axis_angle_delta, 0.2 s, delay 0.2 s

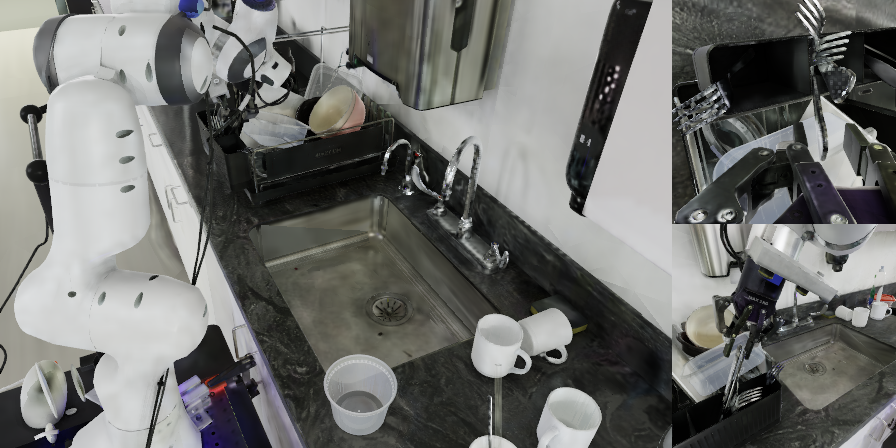R 378 615 229, -2 48 -88, 7 88 47, 30. Camera 34 -601 809, 36 72 -59, 90 -44 1

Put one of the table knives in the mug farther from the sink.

position: 0.3 0.2 -0.3; rotation: 0.27 0.39 0.88 0.4
